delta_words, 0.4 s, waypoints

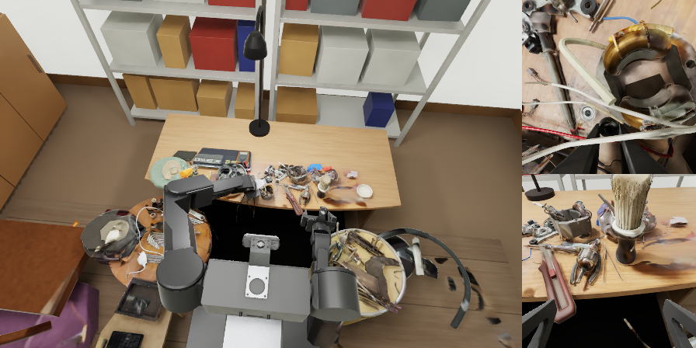R 277 1205 603, 8 39 92, 100 3 -10, 99. L 2 1251 742, 25 91 33, 34 24 -91, 18. Camera 1283, 2 83 56, 100 -2 0

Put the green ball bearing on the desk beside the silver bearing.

L left 1 down 10 away 5 tipaway 0 close 4
